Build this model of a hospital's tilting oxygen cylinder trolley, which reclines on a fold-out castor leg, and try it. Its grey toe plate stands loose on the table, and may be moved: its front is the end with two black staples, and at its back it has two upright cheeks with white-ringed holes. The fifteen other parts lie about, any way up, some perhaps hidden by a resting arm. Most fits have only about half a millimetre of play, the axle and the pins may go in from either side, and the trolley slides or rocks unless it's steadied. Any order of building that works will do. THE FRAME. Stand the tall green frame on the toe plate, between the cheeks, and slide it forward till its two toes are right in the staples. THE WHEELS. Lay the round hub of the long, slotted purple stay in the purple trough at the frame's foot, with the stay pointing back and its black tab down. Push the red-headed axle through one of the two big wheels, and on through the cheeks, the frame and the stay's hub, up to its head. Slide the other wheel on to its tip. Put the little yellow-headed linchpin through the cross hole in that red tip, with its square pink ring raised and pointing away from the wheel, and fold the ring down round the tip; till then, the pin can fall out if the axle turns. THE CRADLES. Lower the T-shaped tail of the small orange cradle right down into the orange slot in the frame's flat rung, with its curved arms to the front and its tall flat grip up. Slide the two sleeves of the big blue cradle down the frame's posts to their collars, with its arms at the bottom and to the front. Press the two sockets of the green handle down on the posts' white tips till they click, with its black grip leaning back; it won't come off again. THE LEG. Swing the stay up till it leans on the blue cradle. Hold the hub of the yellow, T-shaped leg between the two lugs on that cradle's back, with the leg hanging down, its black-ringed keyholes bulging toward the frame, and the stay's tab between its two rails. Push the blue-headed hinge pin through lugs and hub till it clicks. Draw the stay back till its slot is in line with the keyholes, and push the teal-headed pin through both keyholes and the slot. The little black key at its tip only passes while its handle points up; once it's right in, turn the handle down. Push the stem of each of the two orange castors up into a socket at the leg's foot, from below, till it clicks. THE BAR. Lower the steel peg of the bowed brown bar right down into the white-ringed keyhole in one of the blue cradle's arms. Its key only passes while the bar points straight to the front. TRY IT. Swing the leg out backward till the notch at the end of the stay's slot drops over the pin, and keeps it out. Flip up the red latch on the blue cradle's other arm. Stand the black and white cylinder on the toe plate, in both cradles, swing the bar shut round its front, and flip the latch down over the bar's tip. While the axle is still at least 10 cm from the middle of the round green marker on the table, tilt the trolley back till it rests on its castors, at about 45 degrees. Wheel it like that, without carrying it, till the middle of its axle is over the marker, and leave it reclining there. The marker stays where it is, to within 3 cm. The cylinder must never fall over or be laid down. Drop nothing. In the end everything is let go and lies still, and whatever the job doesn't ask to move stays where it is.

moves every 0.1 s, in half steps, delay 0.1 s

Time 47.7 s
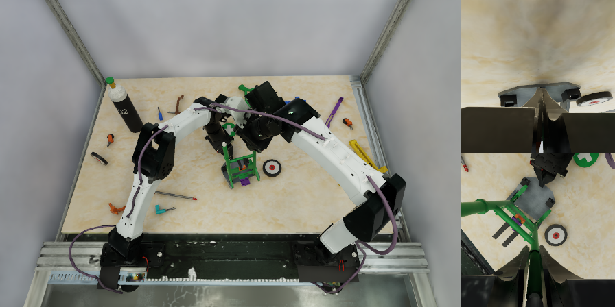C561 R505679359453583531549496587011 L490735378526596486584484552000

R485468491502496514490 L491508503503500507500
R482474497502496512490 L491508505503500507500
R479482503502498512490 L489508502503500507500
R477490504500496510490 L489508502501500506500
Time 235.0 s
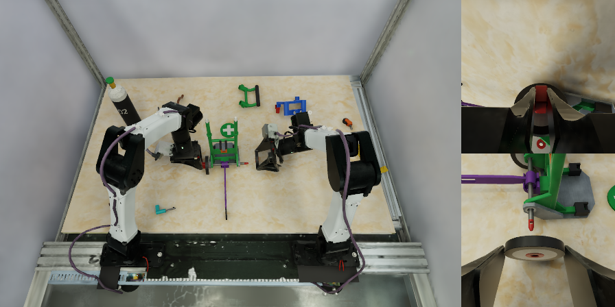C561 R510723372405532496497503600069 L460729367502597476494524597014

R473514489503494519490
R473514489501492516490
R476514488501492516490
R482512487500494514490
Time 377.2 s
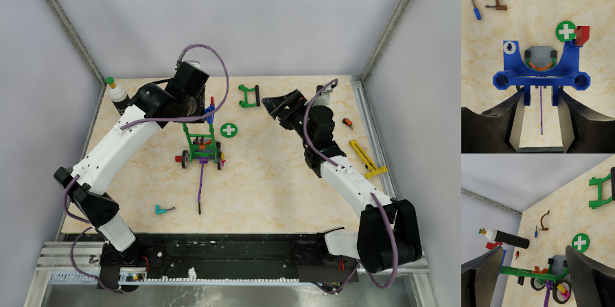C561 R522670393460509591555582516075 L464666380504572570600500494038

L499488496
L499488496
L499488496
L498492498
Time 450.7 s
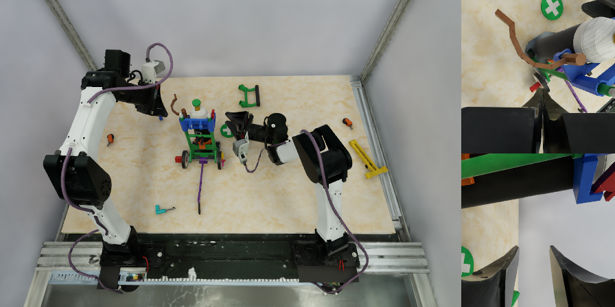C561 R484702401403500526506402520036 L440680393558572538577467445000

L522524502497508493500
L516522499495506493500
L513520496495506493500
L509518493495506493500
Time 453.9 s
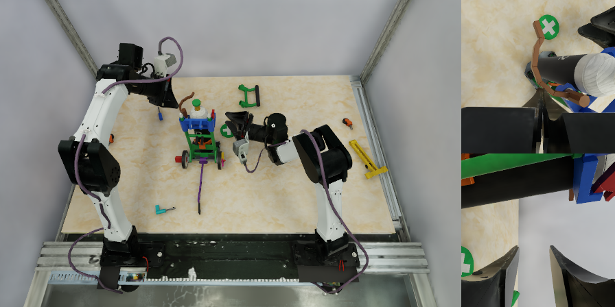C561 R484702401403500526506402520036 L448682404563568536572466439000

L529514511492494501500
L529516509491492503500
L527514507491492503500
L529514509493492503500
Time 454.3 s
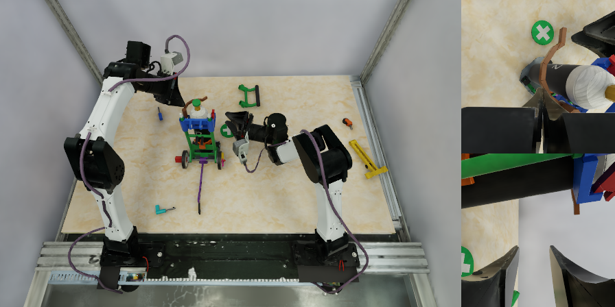C561 R484702401403500526506402520036 L453682405564568535571465439000

L519514507495492503500
L517514507495490503500
L515514507495490503500
L515514507495492503500
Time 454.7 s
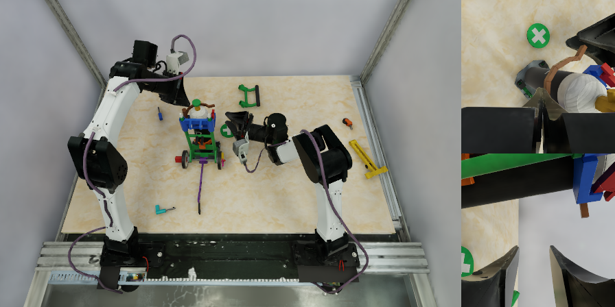C561 R484702401403500526506402520036 L457682405564569535571464439000

L516514503495492503500
L516514503495492503500
L516514501496492501500
L512514500496492501500
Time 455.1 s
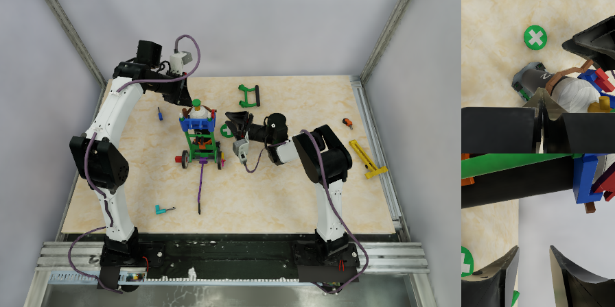C561 R484702401403500526506402520036 L460682404564569535571464439000

L506516501495492503500
L500518500495492503500
L498518500493492503500
L498518500493492503500
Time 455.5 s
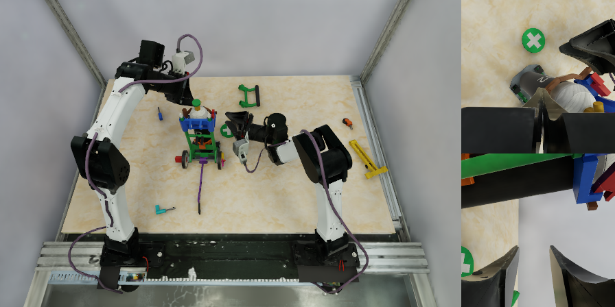C561 R484702401403500526506402520036 L462682405564568535571465439000

L496518499493492503500
L498518498493494503500
L498514498495496503500
L498506500
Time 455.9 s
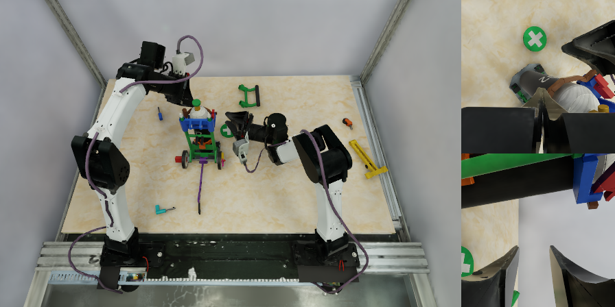C561 R484702401403500526506402520036 L461684405562570536573464442000

hold
hold
hold
R506486487498496500487
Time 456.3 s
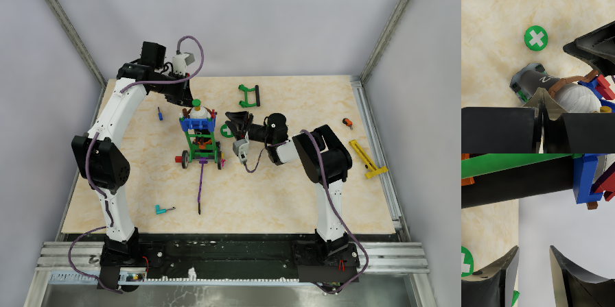C561 R484702401403500526506402520036 L461684405562570536574464443000

R510472475494492501487
R517454456489488502490
R522446439484482501500
R527446423476476500500
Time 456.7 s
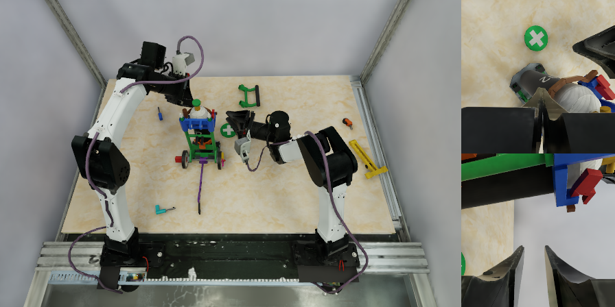C561 R486695399403498524507402519024 L461684405562570536574464443000

R528448416470472499500
R523458413466472498500
R516468416464472498500
R494488428464474496500
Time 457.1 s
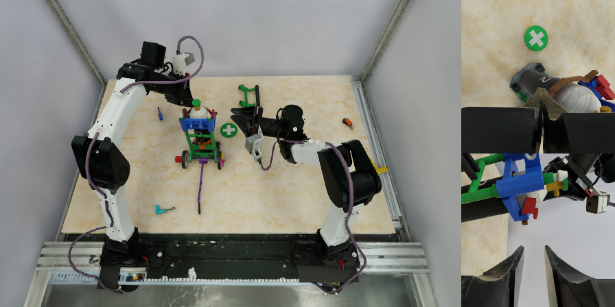C561 R491678387401496513507403524024 L461684405562570536574464443000

R477502443464476494500
R476524463468482495500
R481528479475488494500
R484522485482490497500
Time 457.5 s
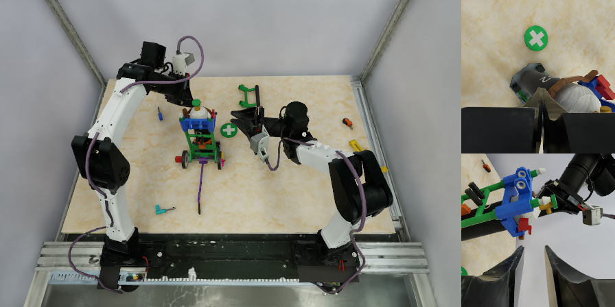C561 R490676382400498507504406533024 L461684405562570536574464443000

R488518490486492498500
R488514490490494498500
R487514492490494498500
R489512492492494499500
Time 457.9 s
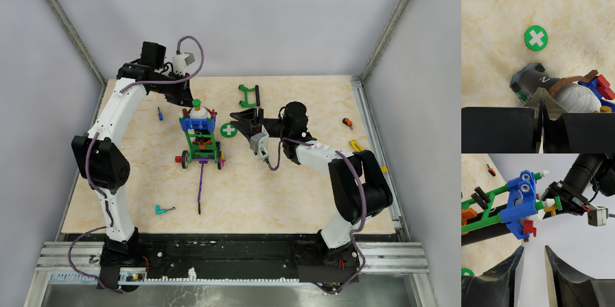C561 R490677381400499506503407536024 L461684405562570536574464443000

R492512497494496497500
R496512499
R498512502
R500510502
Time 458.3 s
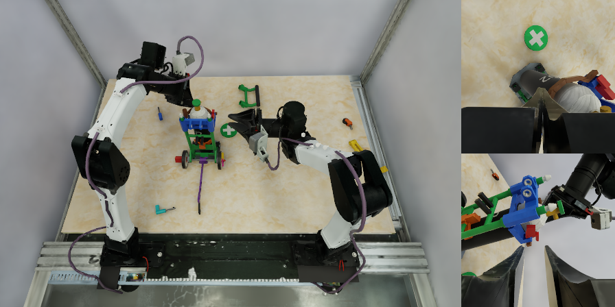C561 R489677380400499504502408539024 L461684405562570536574464443000

R500508502
R500506502
hold
hold
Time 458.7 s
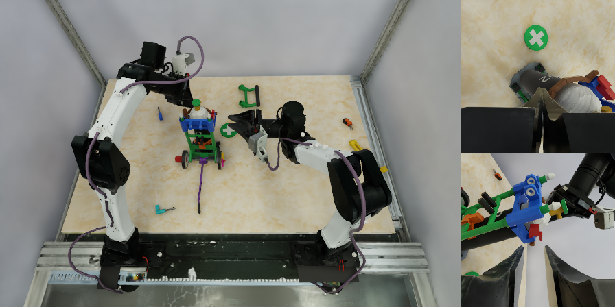C561 R489678380400500503501408540024 L461684405562570536574464443000

hold
hold
R498492502499494508500
R493484503498486514500
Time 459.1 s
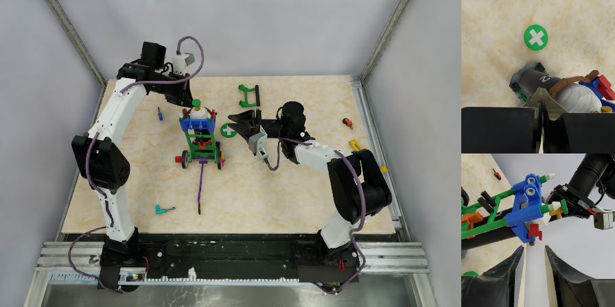C561 R488678380400500503501408539024 L461684404562570536574464443000

R490482498499476518500
R491476490501470520500
R499472482505472517500
R506474477508476512500
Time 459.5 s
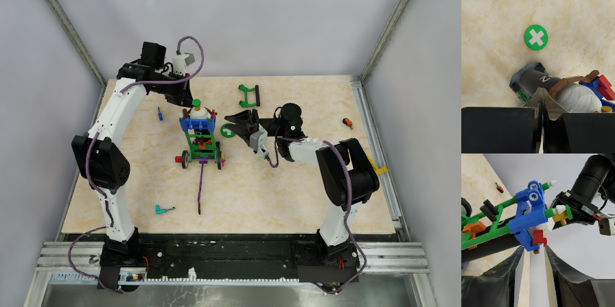C561 R485680380401493492503410542024 L461684404562570536574464443000

R511476473509480508500
R511478484507486505500
R510486491503492505500
R510490500
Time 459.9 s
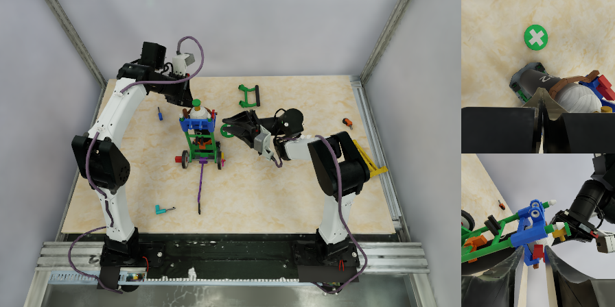C561 R485678376403490479501408539024 L461684404562570536574464443000

R512490504
R511490506
R511492508
R509496510496506501500
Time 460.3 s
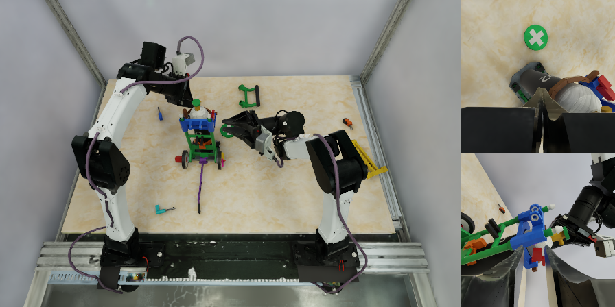C561 R485677376403490478501408538024 L461684404562570535574464443000

R507498507
R503500505
hold
hold
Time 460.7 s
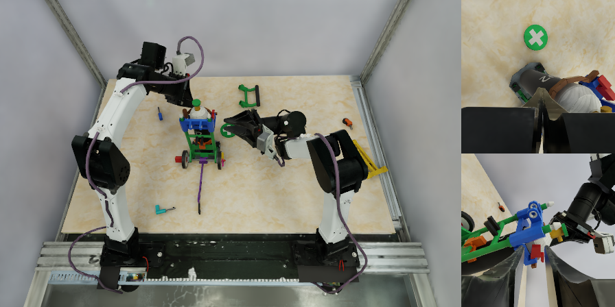C561 R486677376403490479501408539024 L461684404562570535574464443000

hold
R484502512500502500500
R468506519
R457510529
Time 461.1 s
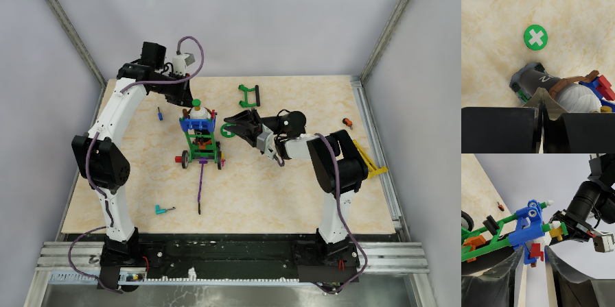C561 R486678377403489480502408540024 L461684404562570535574464443000

R454508533
R455516527
R460520522
R465516516
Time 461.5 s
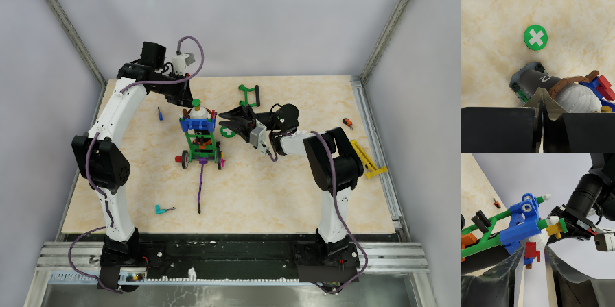C561 R481678382402489482503408540024 L461684404562570535574464443000

R467512513
R470510509
R470508507
R470508507
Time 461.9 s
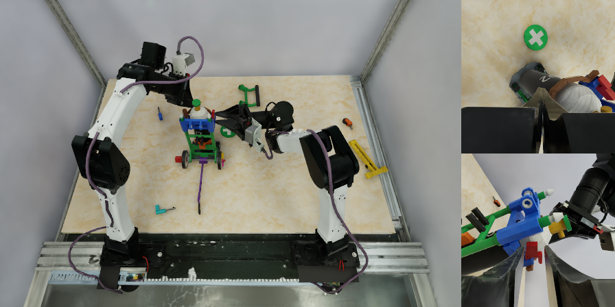C561 R478679384402489482503408540024 L461684404562570535574464443000

R470508507
R475508504
R480506501
R484504499
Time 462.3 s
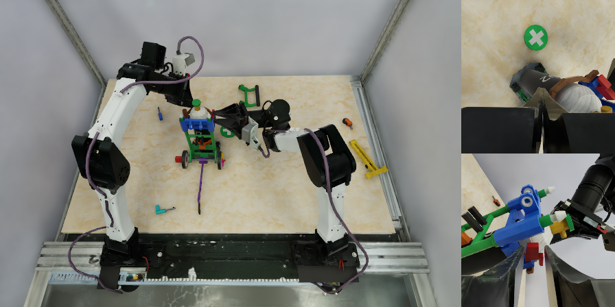C561 R476680386402489482503409541024 L461684404562570536574464443000

R486504498504496501500
R486504498504496501500
R487502496504496501500
R491500494
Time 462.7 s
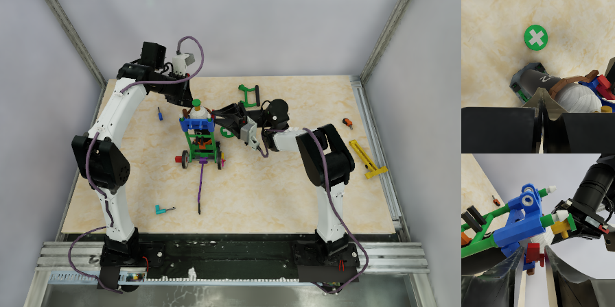C561 R475681386402489482502409540024 L461684404562570536574464443000

R497498495
hold
hold
hold
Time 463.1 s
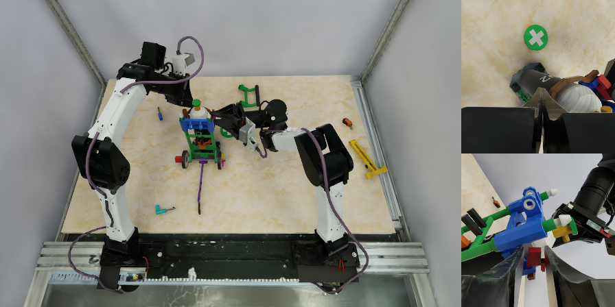C561 R474681386402489481502408539024 L461684404562570536574464443000

R502500500502500500488
R502500498502498500488
R502500498502498500491
R502498500500500500495
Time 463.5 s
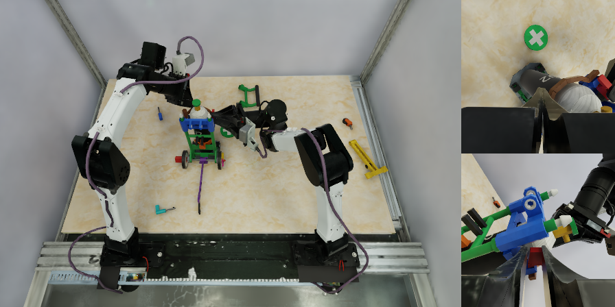C561 R474681386402489481502408539016 L461684404562570536574464443000

R502498500500500500495
R502498500500500500495
R502498500500500500505
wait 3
R503496505486500502500
R505492509471502501500
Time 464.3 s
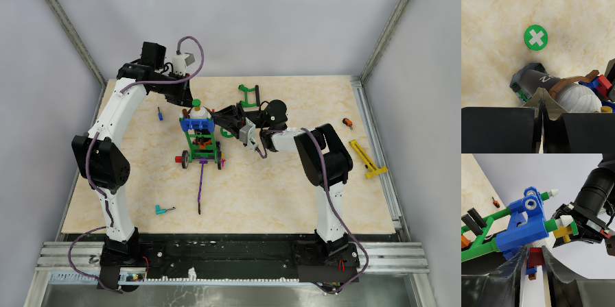C561 R474681385403489481502408539016 L461684404562570536574464443000

R504488513457500503500
R504488513449502504500
R503488517445502503500
R504488515442504505500
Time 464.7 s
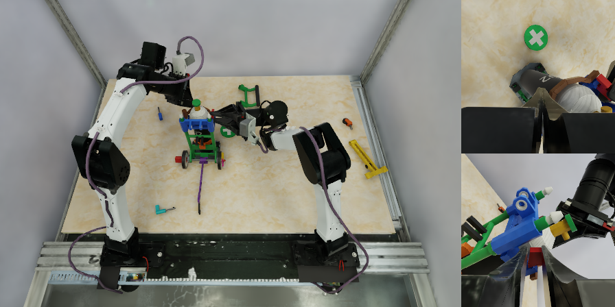C561 R474679386403485482502417556016 L461684404562570536574464443000

R503490517440502504500
R501490516440504504500
R501492518440502504500
R501492518439504504500
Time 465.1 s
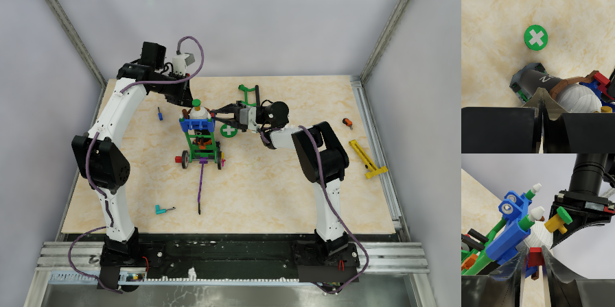C561 R474678387403481485502431573016 L461684404562570536574464443000

R503494521439502504500
R503496521439504504500
R502496523439502504500
R500498522439502504500
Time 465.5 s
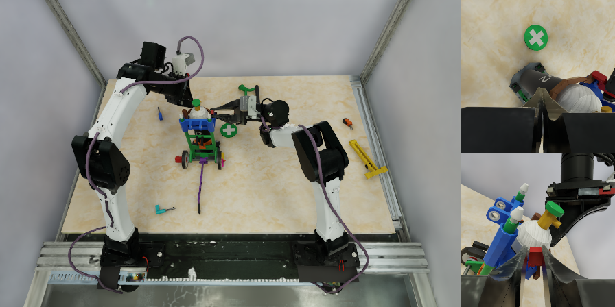C561 R474677389403477491503452588016 L461684404562570536574464443000

R502500523437502504500
R502502523437502504500
R502502523437504504500
R502504523437502504500
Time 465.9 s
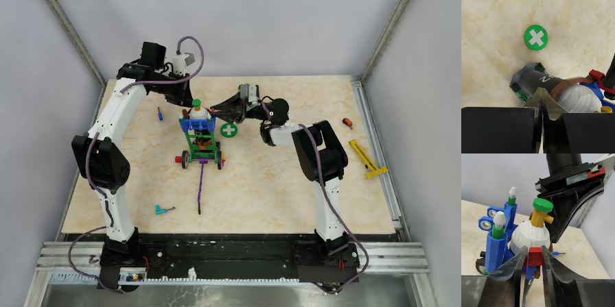C561 R475676391403474498503479598016 L461684404562570536574464443000

R500506522437502504500
R500506522439502504500
R501506518453502502500
R502506514467502501500
